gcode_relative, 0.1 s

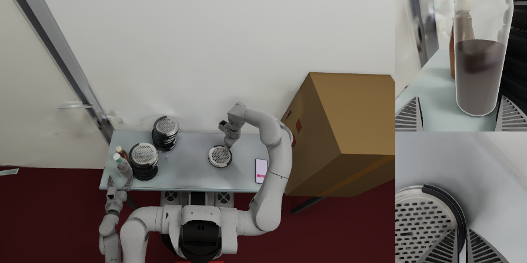R 514 -175 42, 0 -1 -100, 72 -70 0, 11. L 300 459 21, 93 10 -35, 11 -99 -1, 119. Camera -152 25 1295, 53 0 -85, 4 -100 3

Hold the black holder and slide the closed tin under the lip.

T1 G91 G1 X0.0 Y0.0 Z0.0 A0.0 B0.0 C0.0 S9.7
T2 G91 G1 X0.5 Y-1.6 Z-0.1 A0.0 B0.0 C0.0 S120.0
